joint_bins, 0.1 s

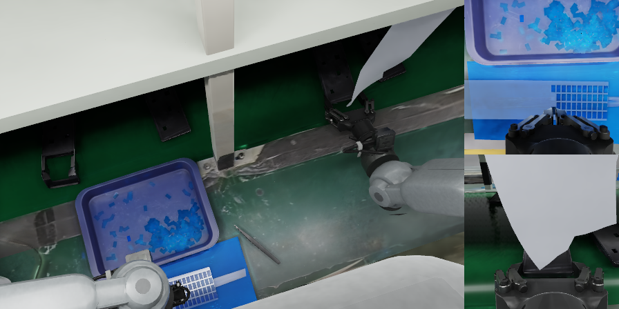R joints -18 29 -80 78 87 42 24, 530 -420 2, 91 -3 -42, -4 -100 0, 77. L joints -2 -46 88 -125 -136 -4 -68, 177 110 43, 0 -1 -100, 0 -100 1, 7. Camera 117 -10 1092, 30 -9 -95, -30 -95 0

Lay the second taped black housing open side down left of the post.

118 129 138 134 116 132 143 158 126 135 128 124 129 130 134 11
